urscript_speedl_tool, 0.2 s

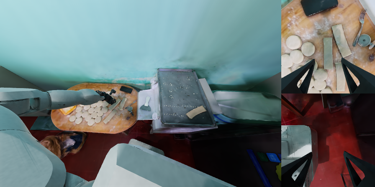R 397 1162 -243, 12 94 33, 94 0 -34, 89. L -308 815 421, 20 94 28, 79 1 -61, 74. Base. Head 18 58. Camera 925, -1 85 53, 100 1 0

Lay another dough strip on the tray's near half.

speedl(in_tool([0.000, 0.000, 0.000, 0.00, 0.00, 0.00]), a=5) # right
rq_move(3) # right
speedl(in_tool([-0.038, -0.005, 0.055, -0.04, -0.02, 0.01]), a=5) # left
rq_move(42) # left
set_base([0.000, 0.000, 0.00])
set_head([0.00, 0.00])
